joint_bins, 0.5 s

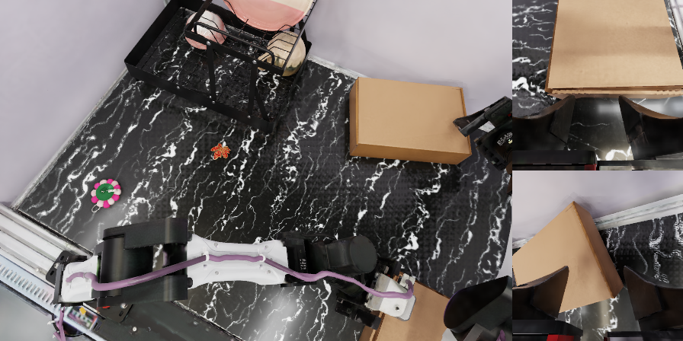R joints -5 153 142 -28 -18 20, 673 -300 80, 77 24 -59, -6 -89 -44, 86. L joints -59 131 86 15 29 15, 244 -236 49, -2 -90 -43, -100 2 0, 70. Camera 146 -20 750, 31 17 -94, 45 -89 -1

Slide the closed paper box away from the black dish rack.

128 128 128 128 128 128 255 128 128 129 126 129 128 208
